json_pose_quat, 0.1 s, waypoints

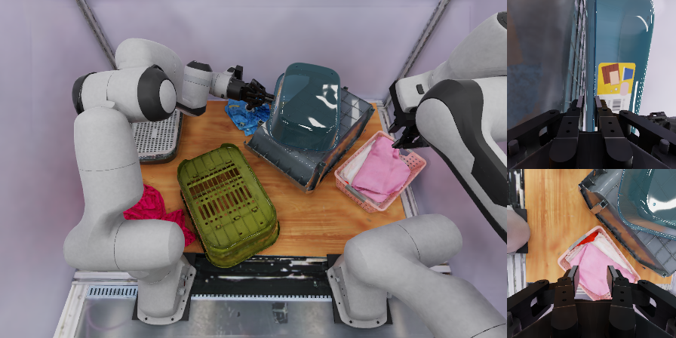R 256 -331 404, 17 6 -98, 98 7 17, 34. L 573 -31 205, -27 -96 -10, -1 -10 99, 11. Camera -161 10 953, 50 2 -86, 1 -100 -1
{"right": {"position": [0.256, -0.331, 0.404], "rotation": [0.042, 0.677, 0.731, 0.077], "gripper": 0.034}, "left": {"position": [0.573, -0.031, 0.205], "rotation": [0.664, 0.736, -0.095, -0.095], "gripper": 0.011}}

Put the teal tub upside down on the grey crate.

{"right": {"rotation": [0.041, 0.679, 0.730, 0.075]}, "left": {"position": [0.591, -0.037, 0.209], "rotation": [0.703, 0.702, -0.082, -0.083], "gripper": 0.000}}
